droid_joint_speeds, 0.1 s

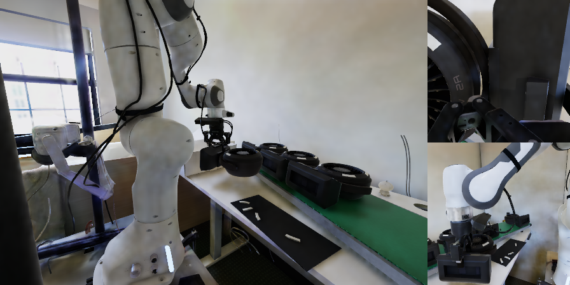R joints 14 -9 26 -140 2 133 12, 365 304 165, 3 -1 -100, -46 89 -3, 78. Camera -75 -438 381, 48 85 -20, 87 -49 1

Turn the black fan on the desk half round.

[-0.07, 0.37, -0.03, 0.30, -0.17, 0.01, 1.50, 0.27]
